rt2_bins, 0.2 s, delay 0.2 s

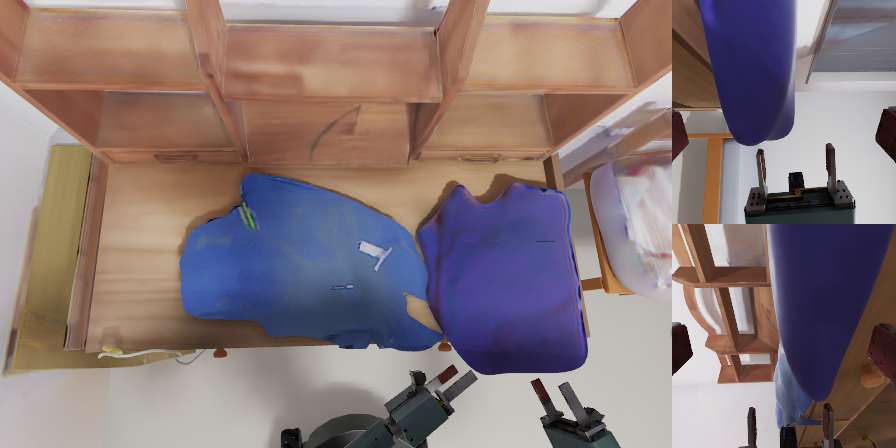R 401 -334 51, 96 28 -7, -7 -1 -100, 85. L 441 -176 36, 47 -88 0, 0 0 100, 86. Base. Camera 562 63 788, 24 -6 -97, -11 -99 3

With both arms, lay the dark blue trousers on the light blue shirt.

0 129 124 126 127 125 128 0 128 128 127 128 128 128 1 128 128 128
